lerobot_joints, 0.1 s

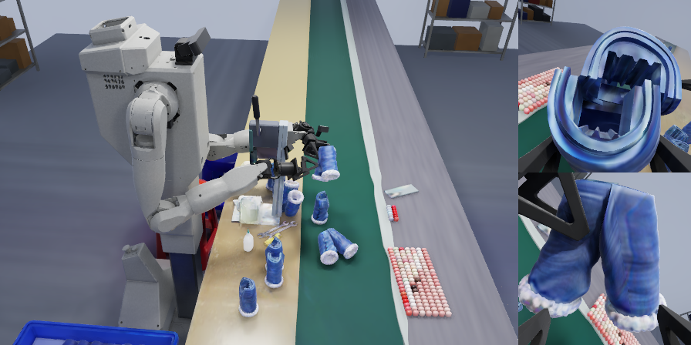R joints 4 -4 25 113 51 -20 19, 568 34 335, 90 39 -18, 38 -54 75, 85. L joints 9 7 6 -94 8 34 67, 620 126 334, 45 -89 -11, -82 -45 34, 66. Camera 513 -1538 1381, -8 82 -56, 99 10 0
{"right_j1.pos": 4.3, "right_j2.pos": -4.4, "right_j3.pos": 25.2, "right_j4.pos": 112.8, "right_j5.pos": 50.9, "right_j6.pos": -19.5, "right_j7.pos": 19.4, "right_grip.pos": 94, "left_j1.pos": 8.6, "left_j2.pos": 7.4, "left_j3.pos": 5.7, "left_j4.pos": -93.6, "left_j5.pos": 8.4, "left_j6.pos": 33.6, "left_j7.pos": 66.7, "left_grip.pos": 73}

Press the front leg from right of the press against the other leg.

{"right_j1.pos": 7.8, "right_j2.pos": -4.6, "right_j3.pos": 22.0, "right_j4.pos": 108.1, "right_j5.pos": 41.9, "right_j6.pos": -5.4, "right_j7.pos": 12.2, "right_grip.pos": 95, "left_j1.pos": 8.7, "left_j2.pos": 7.4, "left_j3.pos": 5.7, "left_j4.pos": -93.3, "left_j5.pos": 8.3, "left_j6.pos": 33.3, "left_j7.pos": 66.8, "left_grip.pos": 28}
